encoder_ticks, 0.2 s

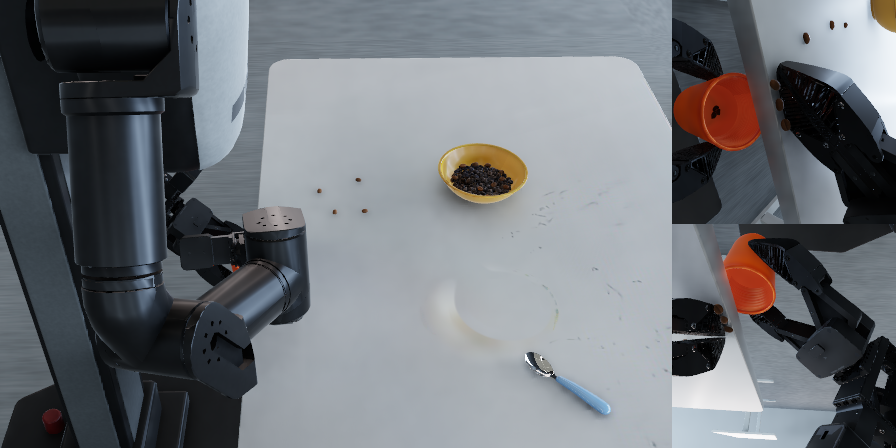R joints -6 -33 64 -102 86 -33 13, 95 128 10, -11 83 -54, -8 54 84, 0. L joints 27 33 -66 -73 13 -38 43, 71 104 -78, 79 -28 -55, -33 -94 0, 61. Camera 198 -942 943, 1 76 -66, 100 -1 0
1977,1675,2781,889,3031,1672,2194,0,2353,2428,1302,1220,2200,1617,2541,61

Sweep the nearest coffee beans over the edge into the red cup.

1996,1666,2788,871,3044,1686,2195,0,2353,2428,1302,1220,2200,1617,2541,21
